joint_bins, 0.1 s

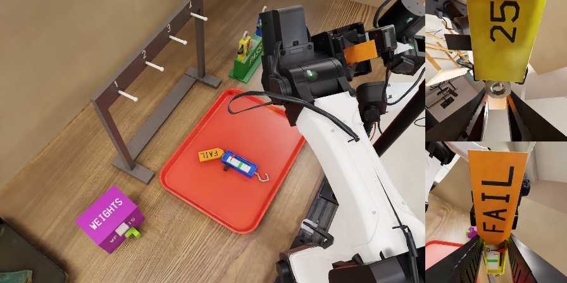R joints 21 21 22 17 -44 -31, 147 -65 366, 39 89 22, 59 -43 68, 36. L joints -44 75 81 -46 66 -101, 114 -67 395, -40 -88 -26, 63 -47 62, 29. Camera 110 415 794, 26 -44 -86, -86 -51 0

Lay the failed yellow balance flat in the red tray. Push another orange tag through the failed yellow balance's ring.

128 128 127 130 128 128 69 128 128 128 128 128 128 51
